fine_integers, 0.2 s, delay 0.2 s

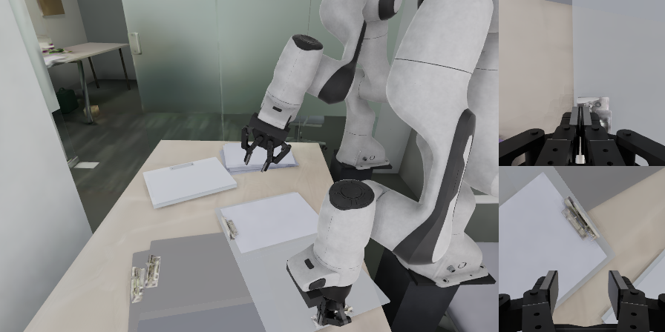R 461 155 244, 31 -11 -95, 89 -31 33, 40. L 332 472 37, 0 0 -100, 30 -96 0, 1. Camera 508 851 636, -3 -86 -50, -100 4 0
46095,15497,24441,23272,16577,2754,4013,33155,47187,3661,31019,4686,33,144

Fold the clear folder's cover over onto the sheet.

46068,15504,24421,23257,16589,2762,3999,33171,47195,3643,31018,4680,49,1750
